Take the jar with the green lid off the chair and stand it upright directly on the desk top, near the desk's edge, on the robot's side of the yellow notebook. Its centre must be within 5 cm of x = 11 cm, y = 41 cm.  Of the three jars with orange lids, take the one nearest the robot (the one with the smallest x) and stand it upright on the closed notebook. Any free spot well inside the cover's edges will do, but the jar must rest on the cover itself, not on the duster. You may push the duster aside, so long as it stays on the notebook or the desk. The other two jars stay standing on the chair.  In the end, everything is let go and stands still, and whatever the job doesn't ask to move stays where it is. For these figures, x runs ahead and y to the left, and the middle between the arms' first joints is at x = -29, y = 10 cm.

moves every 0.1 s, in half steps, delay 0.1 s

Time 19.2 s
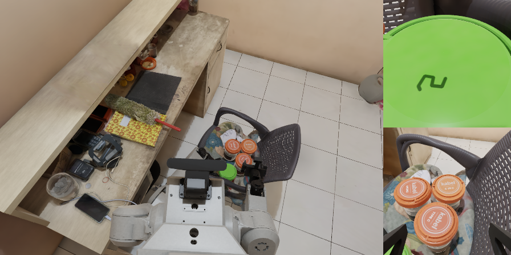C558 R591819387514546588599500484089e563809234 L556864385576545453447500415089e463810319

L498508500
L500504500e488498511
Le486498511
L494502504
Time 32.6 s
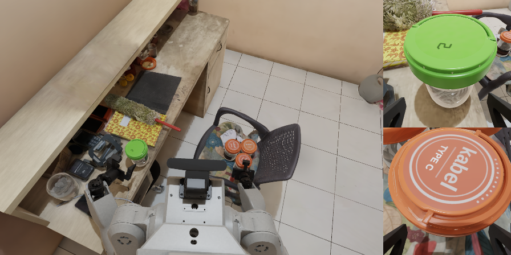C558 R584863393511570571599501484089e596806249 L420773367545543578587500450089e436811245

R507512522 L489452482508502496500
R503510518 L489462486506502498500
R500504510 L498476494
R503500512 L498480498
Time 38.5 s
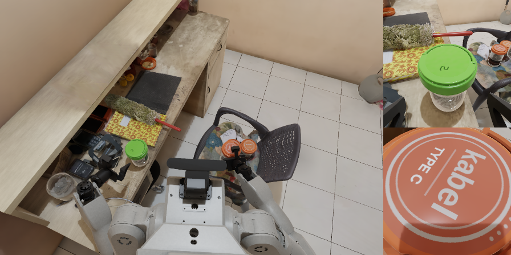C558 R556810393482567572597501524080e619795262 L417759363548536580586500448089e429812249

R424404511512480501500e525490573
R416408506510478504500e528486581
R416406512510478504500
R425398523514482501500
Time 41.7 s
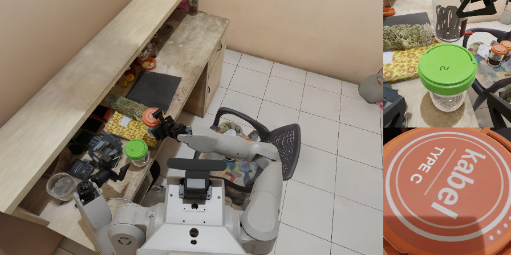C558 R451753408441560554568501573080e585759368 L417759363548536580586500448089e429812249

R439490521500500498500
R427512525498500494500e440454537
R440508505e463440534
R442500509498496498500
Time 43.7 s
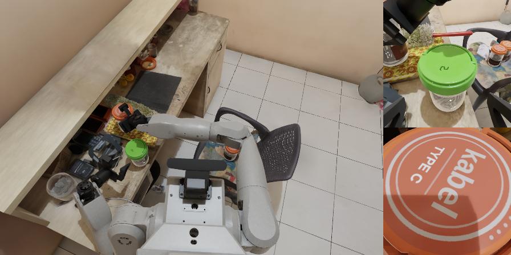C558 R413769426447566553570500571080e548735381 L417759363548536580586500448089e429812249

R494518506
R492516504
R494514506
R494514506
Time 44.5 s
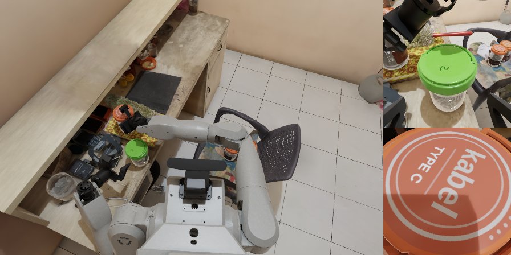C558 R411773427447567553571500571080e547737380 L417759363548536580586500448089e429812249

R498506502
R500504502
hold
hold
R502502502498500498514
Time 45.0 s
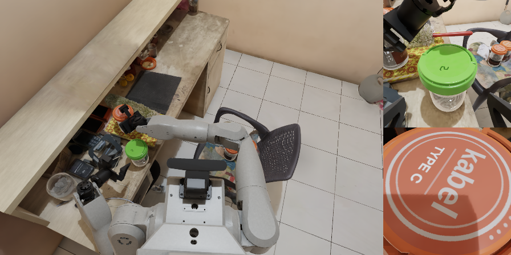C558 R411773427447567553571500571080e547737380 L417759363548536580586500448089e429812249

R500502500500500498511
R502502500500500500509
hold
hold
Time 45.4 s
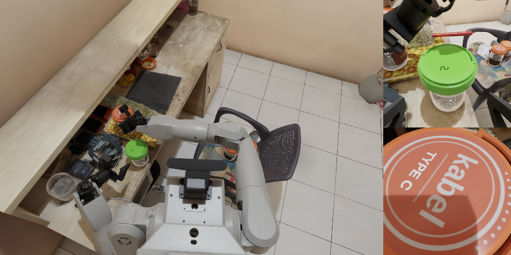C558 R411773427447567553571500571089e547737380 L417759363548536580586500448089e429812249

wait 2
R515492483
R531484469
R548464456
R558446455498500500500
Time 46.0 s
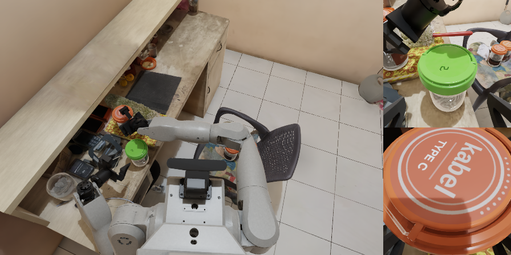C558 R415771421447567553570500571089e551736381 L417759363548536580586500448089e429812249

R548422464
R537404476500498498500
R524406489e525422513
R514418491e519414511
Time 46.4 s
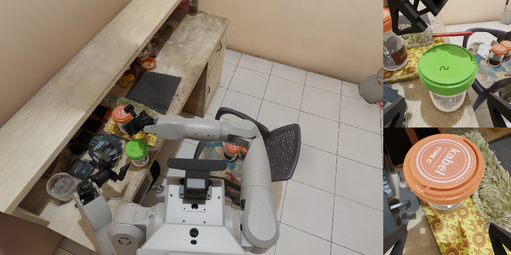C558 R423757416447568551570501571089e559731382 L417759363548536580586500448089e429812249

R508450498
R504478502
hold
R504510500
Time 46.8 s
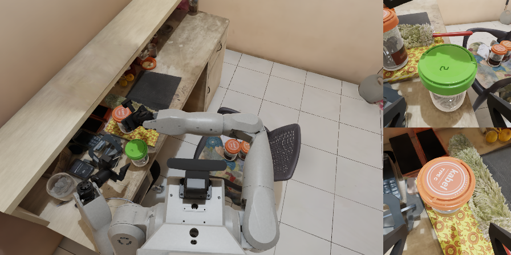C558 R423747415447567552570499572089e560721383 L417759363548536580586500448089e429812249

R502504500
hold
hold
hold
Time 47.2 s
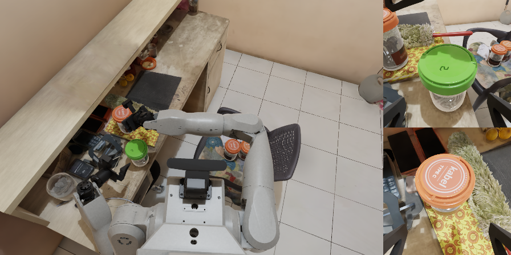C558 R424747415447567552570499572089e560721383 L417759363548536580586500448089e429812249

hold
hold
hold
hold
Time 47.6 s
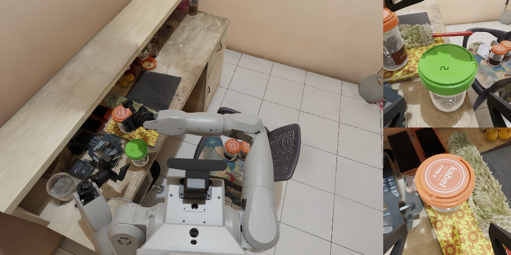C558 R424747415447567552570499572089e560721383 L417759363548536580586500448089e429812249

hold
hold
hold
hold
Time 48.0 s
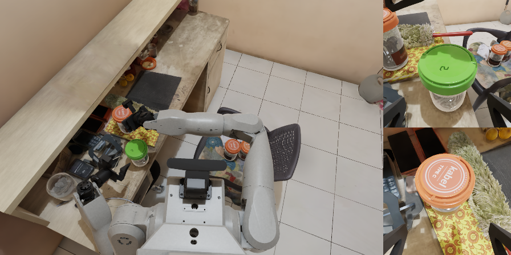C558 R424747415447567552570499572089e560721383 L417759363548536580586500448089e429812249

hold
hold
hold
hold
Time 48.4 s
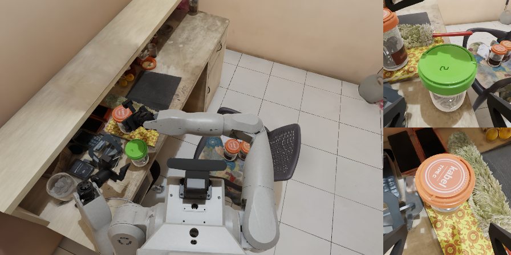C558 R424747415447567552570499572089e560721383 L417759363548536580586500448089e429812249

done
